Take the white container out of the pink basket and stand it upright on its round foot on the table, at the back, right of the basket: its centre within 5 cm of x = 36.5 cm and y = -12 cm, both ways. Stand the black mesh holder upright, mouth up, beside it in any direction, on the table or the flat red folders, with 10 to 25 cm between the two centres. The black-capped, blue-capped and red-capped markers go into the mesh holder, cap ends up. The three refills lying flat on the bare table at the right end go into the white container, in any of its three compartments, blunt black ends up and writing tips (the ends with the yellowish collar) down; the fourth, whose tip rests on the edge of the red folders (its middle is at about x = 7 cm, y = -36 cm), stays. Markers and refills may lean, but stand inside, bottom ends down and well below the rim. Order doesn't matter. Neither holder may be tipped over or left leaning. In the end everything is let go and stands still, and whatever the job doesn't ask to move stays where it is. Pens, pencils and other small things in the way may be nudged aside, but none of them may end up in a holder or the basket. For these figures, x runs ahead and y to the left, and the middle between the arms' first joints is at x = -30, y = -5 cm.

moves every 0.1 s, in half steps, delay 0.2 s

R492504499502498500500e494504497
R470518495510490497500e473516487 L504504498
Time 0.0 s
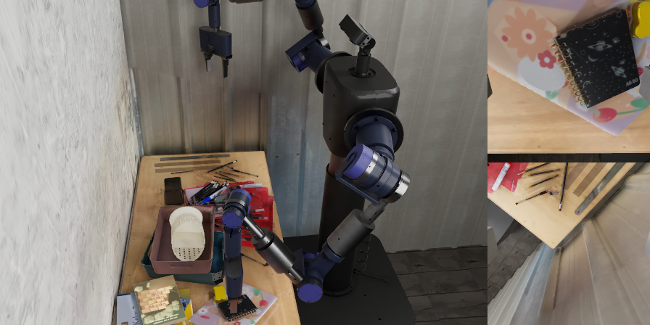C534 R471721735501600496427504569090e539619693 L490800509498600503490497599090e547787508

R437536485519480494500e448536474 L504504498
R411558470525470493500e429554464
R393582450527462493500e418574457
R381610425527456493500e411592452
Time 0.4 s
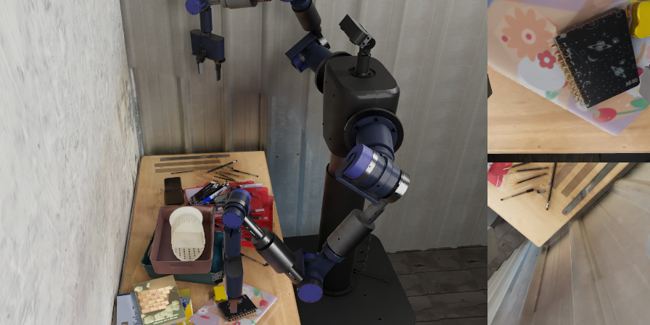C534 R460725734502600506421498561090e532624689 L490800509498600503490497599090e547787508

R384642399523450490500e409610452
R397668374517448490500e414624455
R419688355509448491500e424632458
R448696344503452490500e440634463
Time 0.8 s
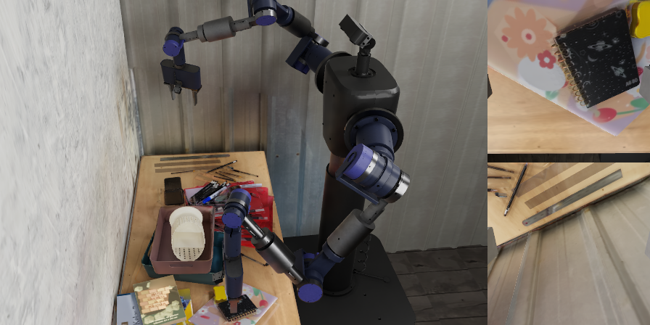C534 R435749716501597524405493530090e515644680 L490800509498600503490497599090e547787508

R476692345497458492500e451630471
R497676357493464491500e464618478
R513648379491472493500e475602485
R520612410492480495500e487576491
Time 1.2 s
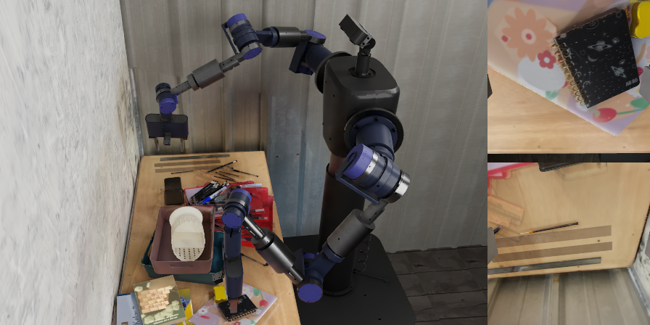C534 R424787683497597525400498497090e503669673 L490800509498600503490497599090e547787508

R518566448494490495500e492546495
R508528481e496520500
R502508498
R504502502
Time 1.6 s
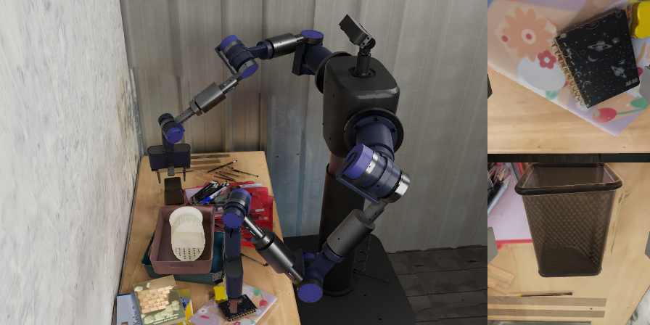C534 R426807666497598519401500484090e500683670 L490800509498600503490497599090e547787508

R504502502
R504504502
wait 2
R501510506
R501520512500498498500
R499518510
R499522508e505526492
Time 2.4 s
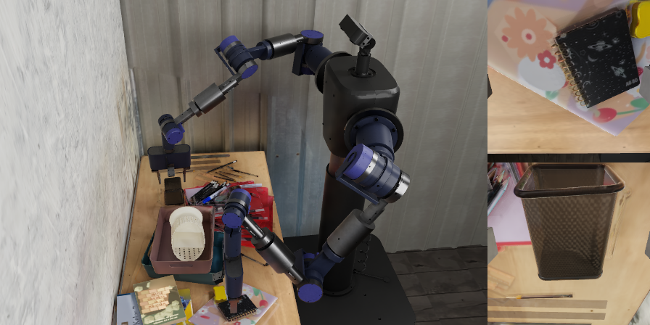C534 R427808667497598519401501484090e500684671 L490800509498600503490497599090e547787508

R499526506e507530491
R502528504
R502528504
R501530506
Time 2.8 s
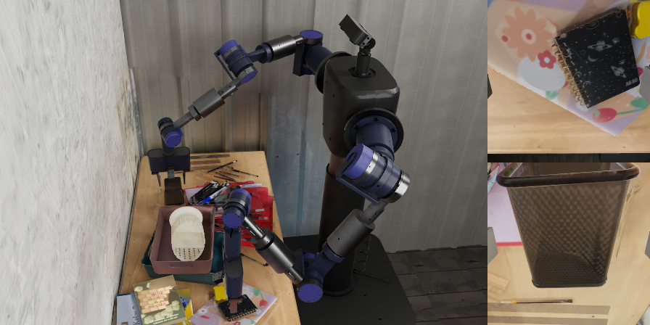C534 R426813669498598519401501484090e500689670 L490800509498600503490497599090e547787508

R501530506
R499528506
R499528506
R500518504
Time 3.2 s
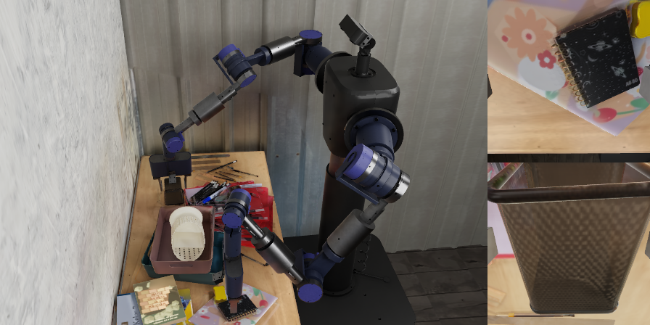C534 R427819669498598519401501483090e499693671 L490800509498600503490497599090e547787508

R502512504
R500510504e504516496
R500506502500500500495e504512496
R500504500500500500495
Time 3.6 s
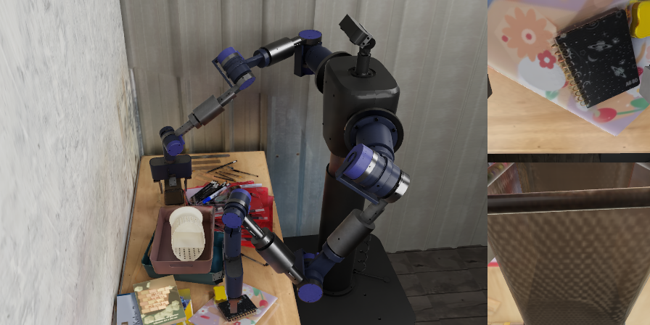C534 R426822670498598519401501484090e498695671 L490800509498600503490497599090e547787508

R500500498500500500493
R500500500500500500493
R500500500500500500493
R500500500500500500493
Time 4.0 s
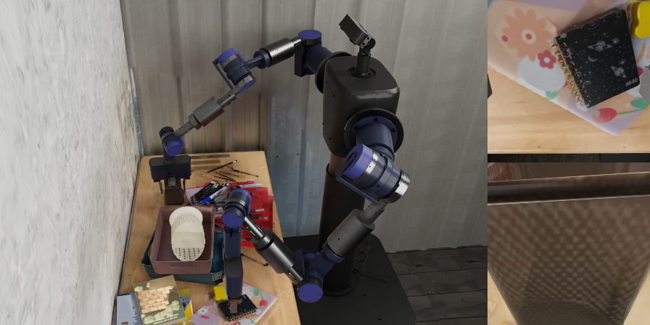C534 R426823671498598519401501484083e498697671 L490800509498600503490497599090e547787508

R500500500500500500493
R500500500500500500493
R500500500500500500495
R500500500500500500495
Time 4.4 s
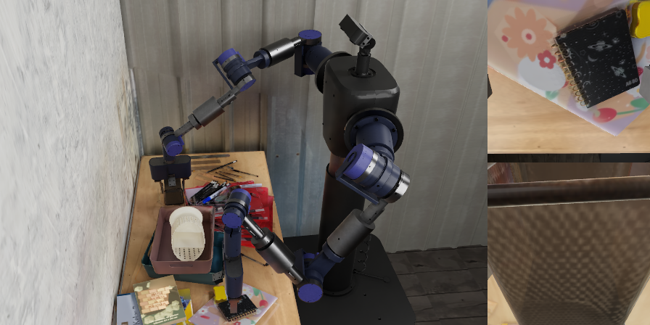C534 R426823671498598519401501484077e498697671 L490800509498600503490497599090e547787508

R500452500500500500507
R500402500
R494426497491510511500
R492474499482520520507
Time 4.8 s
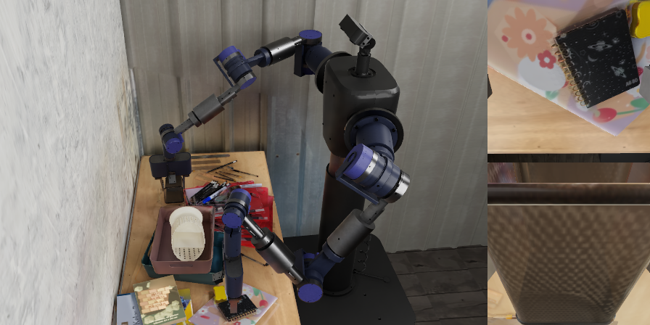C534 R426817671498598520401501484076e500693670 L490800509498600503490497599090e547787508

R496492502480524522500
R494490499480524522507
R500500500500500500500
R500500500500500500507
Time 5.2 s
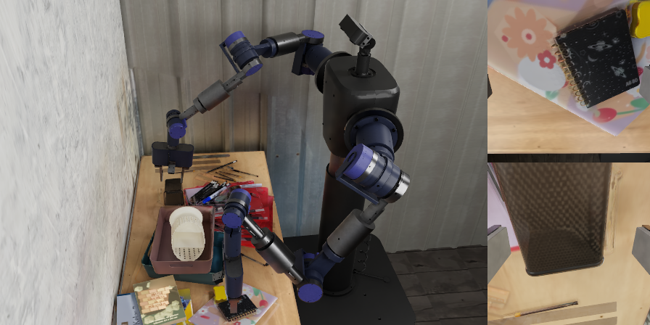C534 R425810671487599509401487499074e504680668 L490800509498600503490497599090e547787508

R500502504495506506500
R498496500498504504507
hold
R500500500500500500507
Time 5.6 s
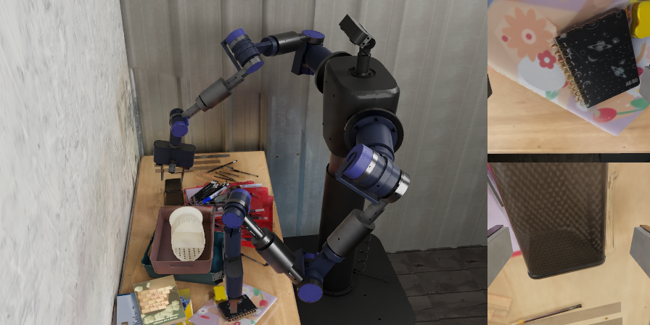C534 R425810671485599507401485501071e505678668 L490800509498600503490497599090e547787508

hold
R500500500500500500507
hold
R500500500500500500507
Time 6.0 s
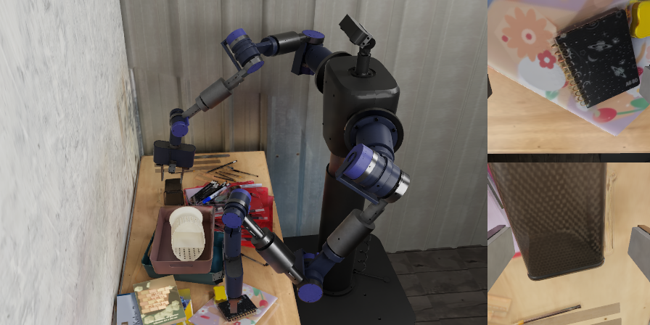C534 R425810671485599507401485501069e505678668 L490800509498600503490497599090e547787508

hold
R500500500500500500507
hold
R500500500500500500507
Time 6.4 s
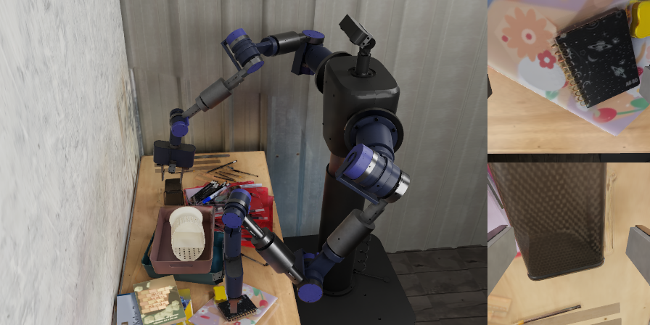C534 R425810671485599507401485501066e505678668 L490800509498600503490497599090e547787508

hold
R500500500500500500507
hold
R500500500500500500507
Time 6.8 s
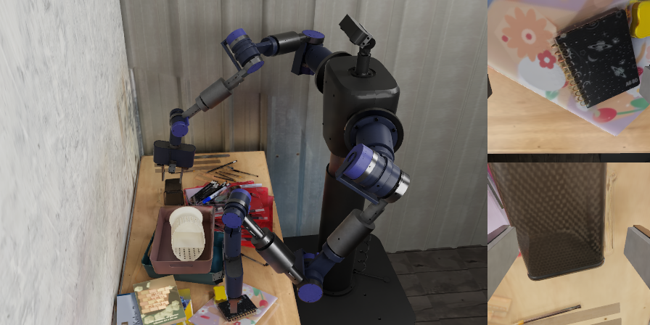C534 R425810671485599507401485501064e505678668 L490800509498600503490497599090e547787508

hold
R500500500500500500507
hold
R500500500500500500507
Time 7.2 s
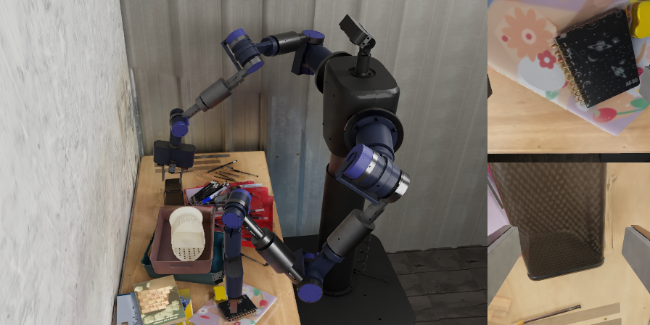C534 R425810671485599507401485501061e505678668 L490800509498600503490497599090e547787508

hold
R500500500500500500507
hold
hold
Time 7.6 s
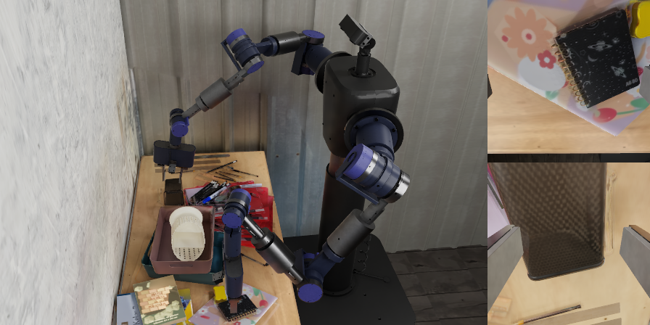C534 R425810671485599507401485501059e505678668 L490800509498600503490497599090e547787508

hold
R503500488513496493533
R504500478523494488533
R504502484517494492516
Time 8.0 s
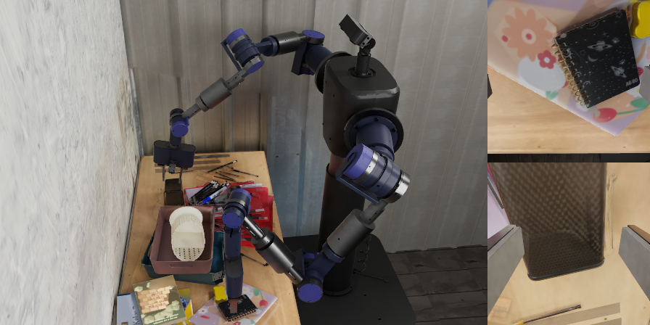C534 R425810671486599509401485501066e505679667 L490800509498600503490497599090e547787508

R506502485519494492500
R504500480525492489500
R504504484517494492500
R503504486519496492500
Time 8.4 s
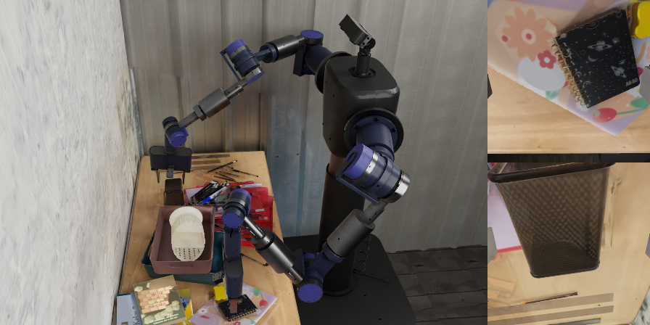C534 R425809666492597523400493495091e505689666 L490800509498600503490497599090e547787508

R504498480525494489500
R505504487517494492500
R502516504506498499500
R501524512
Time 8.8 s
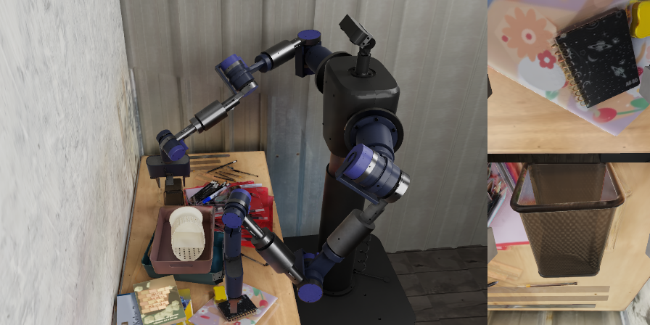C534 R427809662497593537401501490091e501702669 L490800509498600503490497599090e547787508

R499524512e504524500
R499526512e504528500
R499526512
R501528510
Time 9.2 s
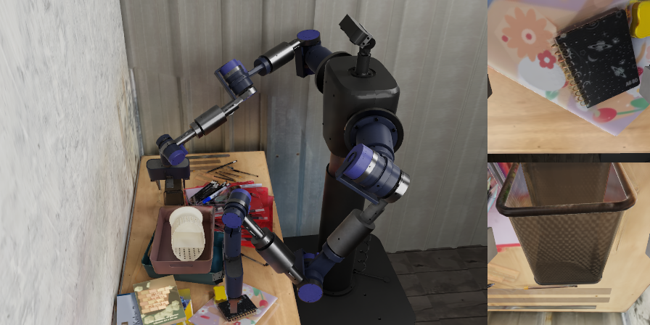C534 R426813664497592538400501490091e500708670 L490800509498600503490497599090e547787508

R501528510
R499528512
R499522510
R499516508
